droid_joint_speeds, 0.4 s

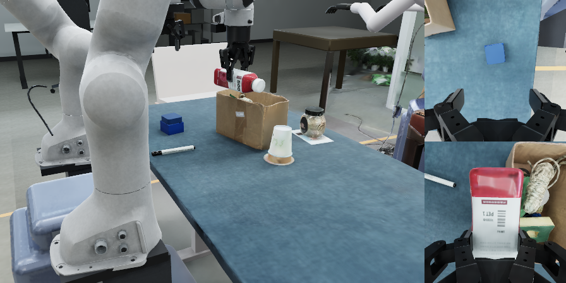R joints -12 19 55 -112 -18 122 -99, 469 120 243, 0 0 -100, 97 25 0, 50. L joints 8 -39 12 -154 8 116 58, 319 370 297, 0 0 -100, -100 -1 0, 85. Camera -143 -932 518, 41 83 -38, 90 -44 1

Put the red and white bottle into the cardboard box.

[0.38, 0.45, -0.25, 0.65, -0.23, -0.24, -0.04, 0.88, 0.00, 0.00, 0.00, 0.00, 0.00, 0.00, 0.00, 0.00]
